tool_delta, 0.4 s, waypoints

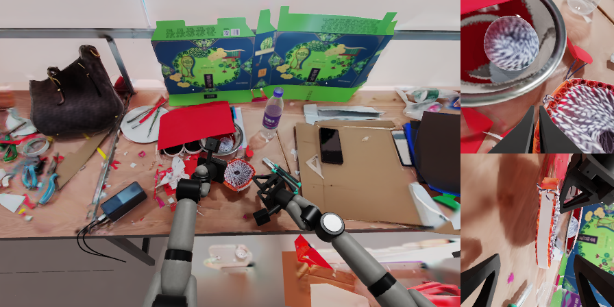R 112 735 345, -65 44 62, -32 -90 31, 68. L -5 759 444, 47 59 66, 88 -22 -43, 5. Base. Camera 790, 2 84 54, 100 -3 0

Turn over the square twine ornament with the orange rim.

R500512529500500500501 L488497501501498499499 B500500500
